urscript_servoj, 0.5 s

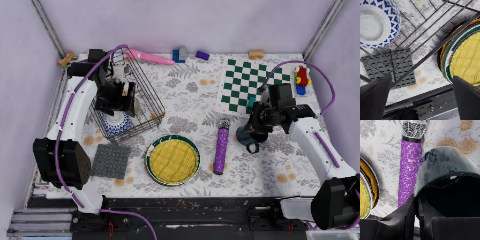R joints 8 76 61 -45 -15 19, 287 -206 148, 44 32 -84, -2 -93 -37, 6. L joints -5 97 95 -72 17 3, 327 233 191, 24 -31 -92, -21 -94 26, 78. Camera -161 46 979, 50 -1 -87, -1 -100 1
servoj([0.1427, 1.3335, 1.0609, -0.7822, -0.2574, 0.3261]) # right
rq_move(237) # right
servoj([-0.0817, 1.7007, 1.6643, -1.2653, 0.2934, 0.0594]) # left
rq_move(25) # left

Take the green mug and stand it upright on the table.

servoj([0.2366, 1.4513, 1.1140, -0.9880, 0.0328, 0.2710]) # right
rq_move(255) # right
servoj([-0.0729, 1.7988, 1.6862, -1.2076, 0.0266, 0.0941]) # left
rq_move(23) # left
